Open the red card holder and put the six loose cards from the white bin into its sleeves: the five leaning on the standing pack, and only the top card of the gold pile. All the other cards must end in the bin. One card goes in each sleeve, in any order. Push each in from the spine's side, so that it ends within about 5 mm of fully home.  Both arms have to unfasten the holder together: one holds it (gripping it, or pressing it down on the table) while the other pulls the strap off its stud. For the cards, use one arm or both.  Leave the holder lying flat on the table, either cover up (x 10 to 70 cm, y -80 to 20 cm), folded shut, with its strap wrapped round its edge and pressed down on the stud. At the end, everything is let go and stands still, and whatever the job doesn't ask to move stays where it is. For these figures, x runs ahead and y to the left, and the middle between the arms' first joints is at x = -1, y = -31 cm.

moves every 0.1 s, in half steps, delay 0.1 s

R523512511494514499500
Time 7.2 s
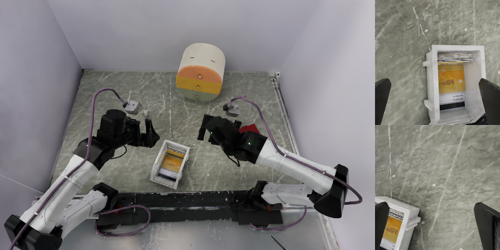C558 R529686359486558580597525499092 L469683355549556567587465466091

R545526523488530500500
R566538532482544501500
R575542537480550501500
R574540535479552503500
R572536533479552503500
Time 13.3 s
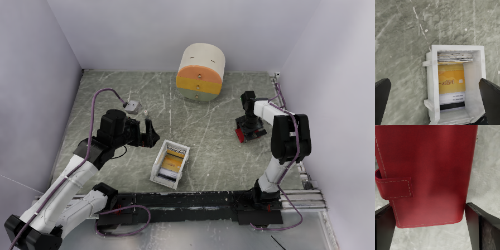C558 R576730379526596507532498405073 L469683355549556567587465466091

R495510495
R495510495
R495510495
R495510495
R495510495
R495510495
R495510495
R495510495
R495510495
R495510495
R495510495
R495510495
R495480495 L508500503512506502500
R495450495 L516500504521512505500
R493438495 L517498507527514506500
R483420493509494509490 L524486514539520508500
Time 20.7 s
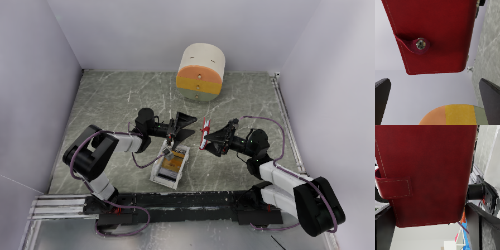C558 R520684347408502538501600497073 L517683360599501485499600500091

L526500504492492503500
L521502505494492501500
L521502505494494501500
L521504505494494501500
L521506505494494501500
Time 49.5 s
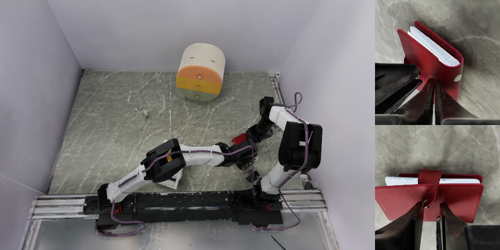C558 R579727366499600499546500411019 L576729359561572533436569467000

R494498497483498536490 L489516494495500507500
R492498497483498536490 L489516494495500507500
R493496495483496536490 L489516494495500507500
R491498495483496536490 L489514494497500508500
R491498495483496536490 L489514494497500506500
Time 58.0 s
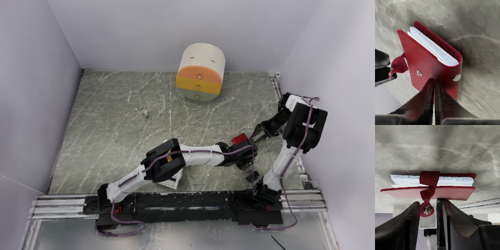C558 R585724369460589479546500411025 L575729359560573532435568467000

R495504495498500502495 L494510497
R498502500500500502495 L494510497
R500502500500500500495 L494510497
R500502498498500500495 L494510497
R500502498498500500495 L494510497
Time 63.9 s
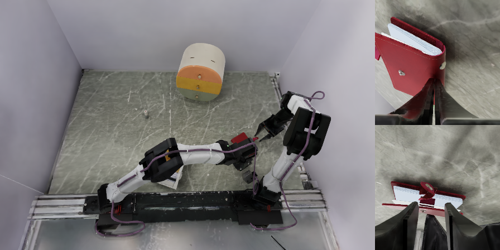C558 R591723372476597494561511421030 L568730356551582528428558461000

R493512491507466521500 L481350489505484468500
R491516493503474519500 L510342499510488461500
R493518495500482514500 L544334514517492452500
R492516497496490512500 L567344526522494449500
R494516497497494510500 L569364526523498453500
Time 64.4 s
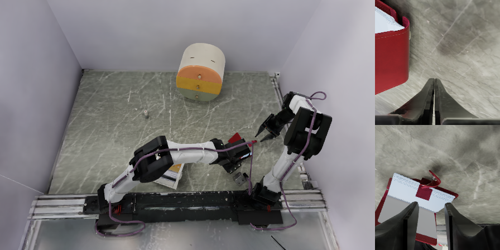C558 R591722371469595495571519432030 L554727351540588524426547451000

R494516497495496507500 L569368526523498453500
R494516497495496507500 L569368526523498455500
R494514497495498507500 L567372526523500455500
R496508497501490510500 L544366514518494456500
R498502498506482511494 L516370502512488459500
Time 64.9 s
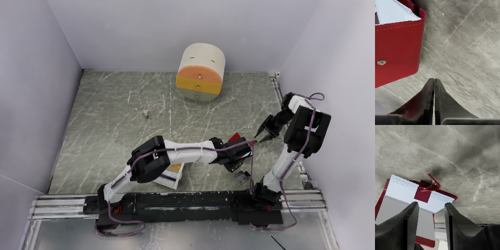C558 R591724371466594493571521433030 L556719351546584528430553452000

R499498496510476514494 L485388490503484466500
R499498496510472516495 L462418482495482475500
R497498493510468518500 L450452481492480483514
R497498493509468520500 L439474477490480486506
R495498491510468518500 L437488477489480490500
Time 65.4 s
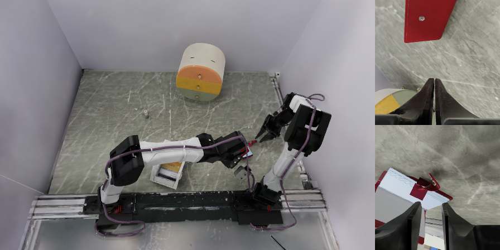C558 R591725370459591492579531447024 L547701347553579531442561446009

R495496489510468518493 L434496478489482490500
R495496489512468518493 L438500481492482487500
R495496491511468520495 L434508482492482487500
R495496489509470520500 L434512484492482487506
R495496491509468520500 L441506488492482483506
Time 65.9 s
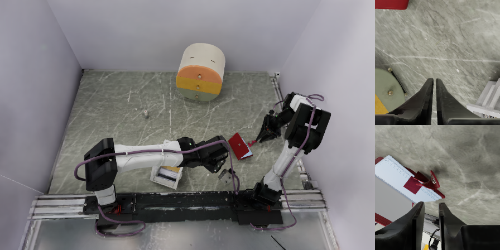C558 R591725369452587490583541462017 L530702341549582530446556437002

R494496489509468520500 L443506488492482483505
R494494489509468520494 L443506488495482481500
R494494487509468520494 L445506490495480481500
R494494487509468522500 L443508492494480483500
R494494489506478517500 L472504500496484483500
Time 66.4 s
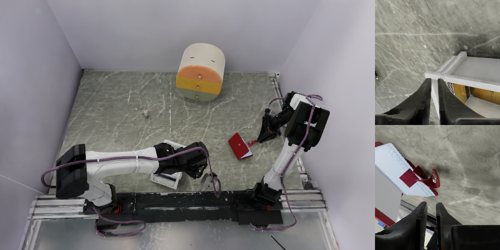C558 R592725368446583485584552483012 L511703335548582530454553429006

R494494489506478517500 L467508501496484485506
R494492487506476517500 L458514500494484489506
R495492489508474517500 L440522495491482491500
R494494489504480515500 L458512498493486491500
R494494487504482515500 L466512499495486491500
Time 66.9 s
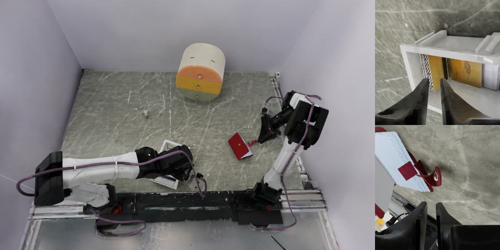C558 R592725368442579481581559496012 L500704332549582531462552424011

R492492489502482514500 L474516498495488493500
R494492489502484512500 L470522498493488495500
R493494491502486512500 L474518500495490495500
R492494489501488510500 L481514503495490493500
R491494491501490510500 L490516503495494493500
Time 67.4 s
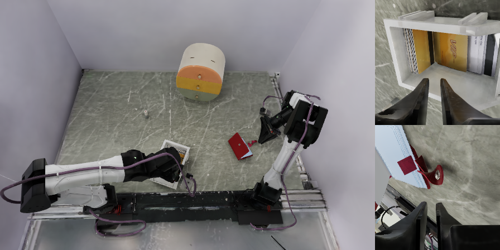C558 R592725367439577478577563506012 L492704330549581532467551421011

R491492491499492508500 L493516503495494495500
R491492493499492508500 L498514502495496495500
R491492493499494508500 L502514502497496495500
R491494491502482514494 L506514503497496495500
R492494487505472521494 L511514506497496495500
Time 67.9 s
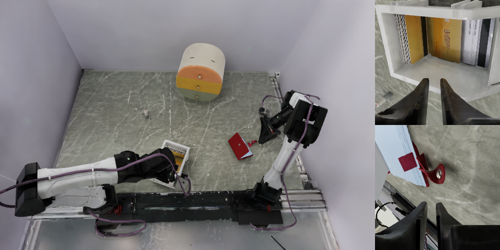C558 R593725367438575477575565512011 L487705329548582532469550419011

R492494485506462525490 L515512506497498495500
R491492480508456527500 L517512509
R488488482505466523500 L517512509
R488486482502478516500 L519510509
R488486486499488510500 L519508507
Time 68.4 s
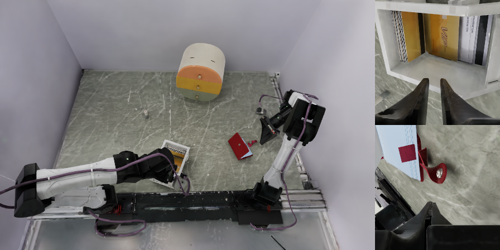C558 R594725366435569469563572530000 L486706329547582532470549418011

R488488488497492506500 L521504507501500494500
R487490490495496503500 L518500505501500494500
R487490490495496503500 L514498504503500494500
R489492490495498503500 L508496503
R491494493
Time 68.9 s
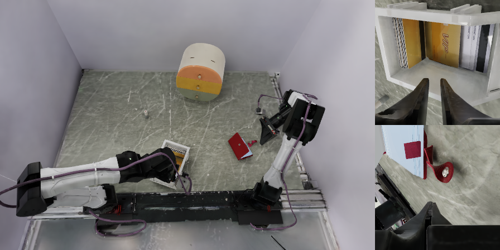C558 R593725365435568467560573532000 L489706330549581532471550418011

R495496493
R497496495
R497496495
R497498495
R499498496
hold
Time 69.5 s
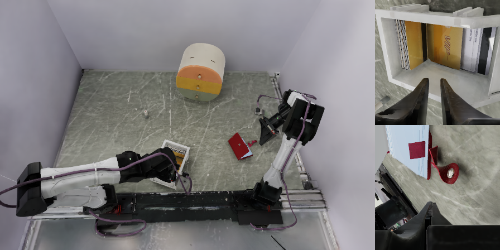C558 R592724365434567467560574531000 L489706330550581532471550418011

hold
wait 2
R472488498503506494500
R444478498506512489500
R443476502508514487500
R437476519517516480500
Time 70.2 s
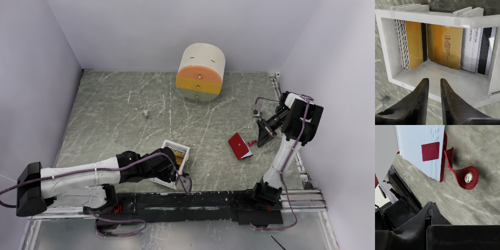C558 R587722361434566464560575527000 L489706330550581532471550418011

R435482527519522479500
R450496523515520482500
R446500525517516478500
R442506526520512477500
R435508517520510475500
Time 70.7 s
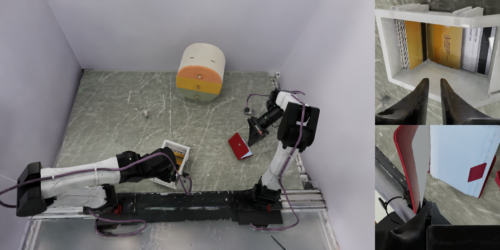C558 R574717359440574471569567526000 L489706330550581532471550418011

R433504517522508475500
R439506516523510477500
R445512516522512477500
R449522515521510479500
R451530517521510479500
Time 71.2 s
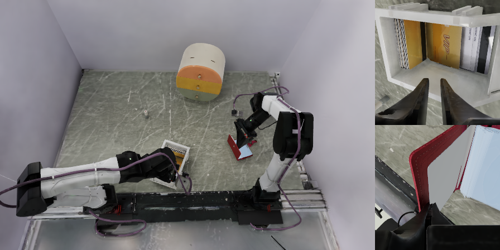C558 R560716355447581473575559530000 L489706330549581532471550418011

R456542522519510482500
R466546527518510486500
R475544535520510491500
R486534538519508493500
R490532539519506495500
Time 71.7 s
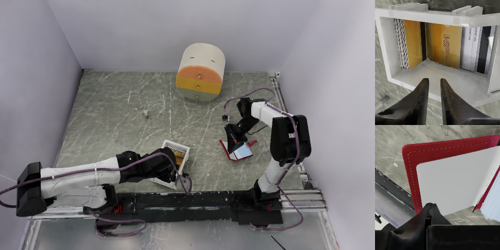C558 R552721351452584474579554529000 L489706330549581532471550418011

R492532539519506495500
R495534536517504494500
R495534534517504494500
R495534534517504496500
R495536532515504496500
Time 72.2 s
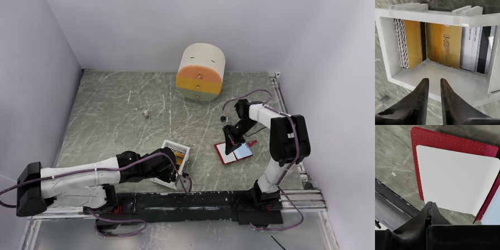C558 R551724351452585477580553529000 L489706330549581532471550418011

R493534531515502496500
R495530536515502496500
R497526534513502496500
R499524532513504496500
R500522530511504495500
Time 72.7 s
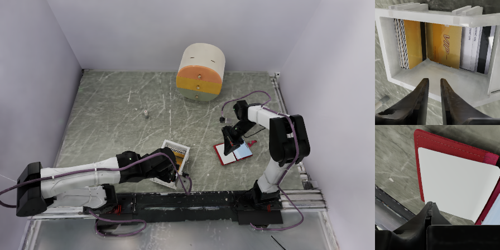C558 R550726352452585478579553530000 L489706330549581532471550418011

R502522531511504495500
R502520531511502495500
R502518529511502495500
R501514524510502497500
R499506518508500499500
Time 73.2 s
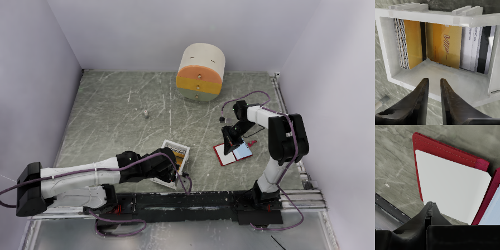C558 R550728353453586480581551530000 L489706330549581532471550418011

R498502512
R499500504
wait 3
R502474500
R506452503
R528442518497500506500
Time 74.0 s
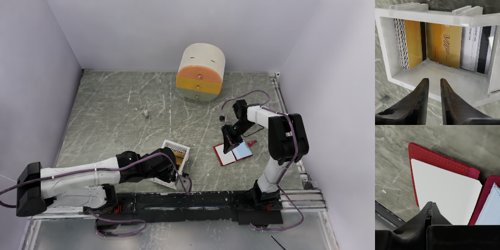C558 R550728355453587482581550531000 L489706330549581532471550418011

R552440532496500512500
R557452526496500514500
R565466524490498517500
R561472515487494522500
R554472518486492524500
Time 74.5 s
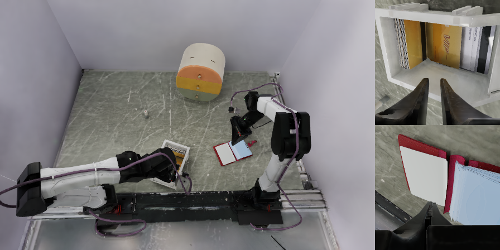C558 R560721364450585483580553529000 L489706330549581532471550418011

R559482523488494529500
R556490518487494533500
R548496515487494534500
R528492502490494529500
R518488499492496525500
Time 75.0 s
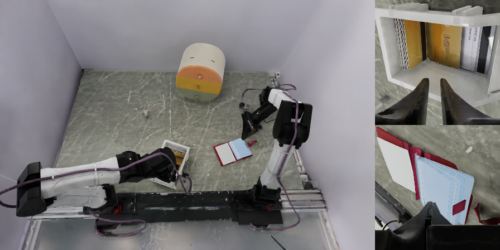C558 R573724371440577477573564526000 L489706330549581532471550418011

R514484500495496523500
R517486507495498523500
R518490505493500523500
R514488500491502521500
R508484499493502519500
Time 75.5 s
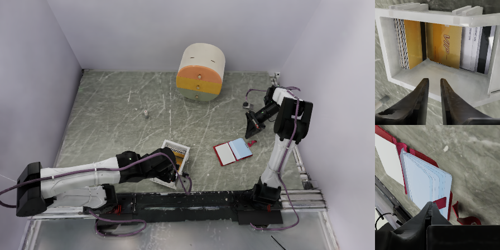C558 R577725374436573475567569527000 L489706330549581532471550418011

R506482499493502517500
R506484499493502517500
R508484499493504517500
R505484497494504515500
R501482494494504515500
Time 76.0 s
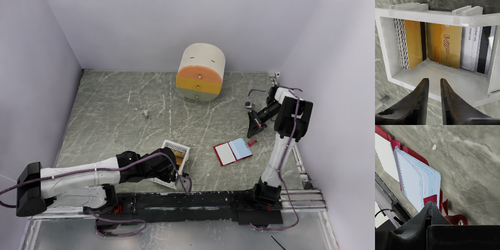C558 R580726375433569473564572526000 L489706330549581532471550418011

R497478493494504513500
R493478493494504511500
R493478493494504511500
R493480493496504512500
R495482493497504510500
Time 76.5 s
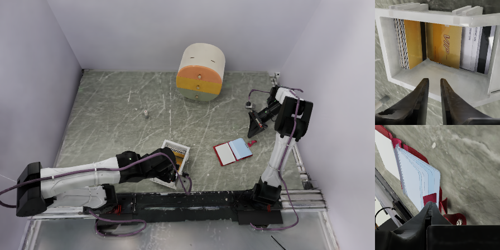C558 R580725375431567472562574525000 L489706330549581532471550418011

R497488495497502506500
R498494498
hold
hold
hold
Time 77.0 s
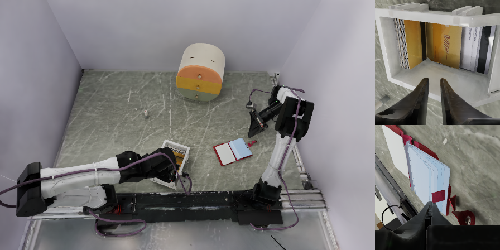C558 R580724374429564472560577523000 L489706330549581532471550418011

hold
L501530504500500500505
L503560507500500500505
L505582509500500500505
L508580513
L518562517
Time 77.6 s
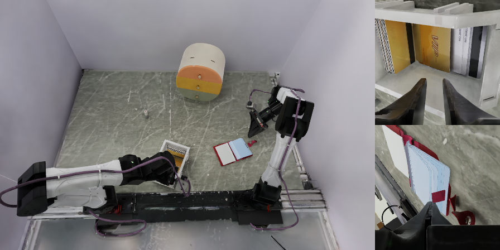C558 R580724374429564472560577523000 L487715329547583531470548417017

L522544517503500492500
L522536515503502490500
L518530513501502492500
L514528512501502494500
L515522508
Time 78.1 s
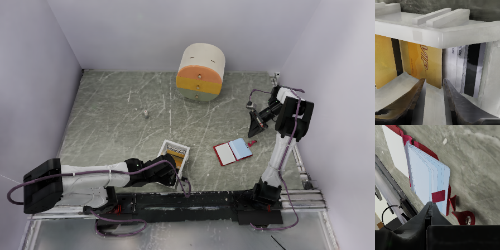C558 R580724374429564472560577523000 L488724332548582533472549418017

L513522506
L510522503
L508526503
L506528503
L506522503
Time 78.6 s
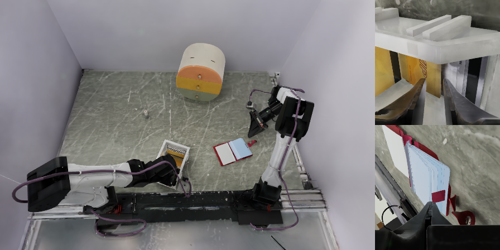C558 R580724374429564472560577523000 L489727332549581533472550418017

L506514503
L506508503
L506508501
L504510501
L504510499
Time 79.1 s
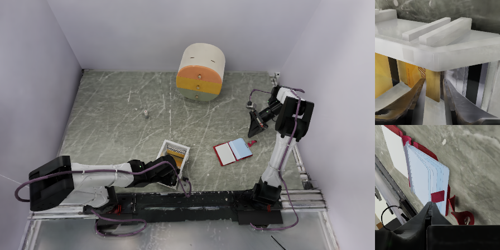C558 R580724374429565472560576523000 L490728333549581533473550418017

L502510498
L500506498
hold
hold
hold
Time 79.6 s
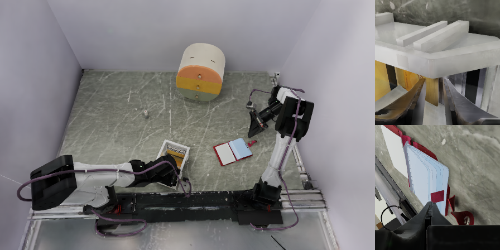C558 R580724374429565472560576524000 L490729333550581532472550418017

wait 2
L498504500
L498506502
L501506504
L503504508
L506500513
L508498515
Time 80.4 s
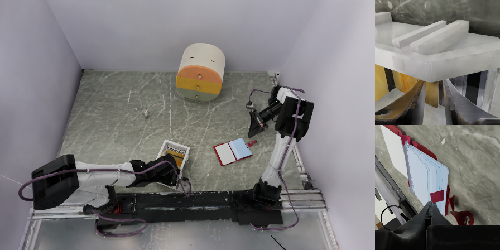C558 R580724374429565472560576524000 L490730333549581532472549418017

L506498511
L505498505
L504496503
L504496501
L504496501
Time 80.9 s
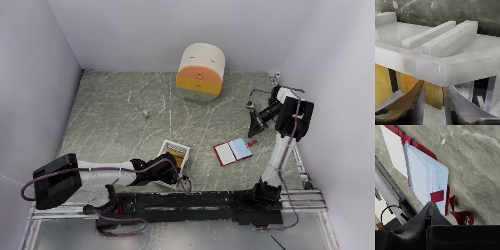C558 R580724374429565472560576524000 L490730335550580532472550418017

L504496501
L504496501
hold
hold
hold
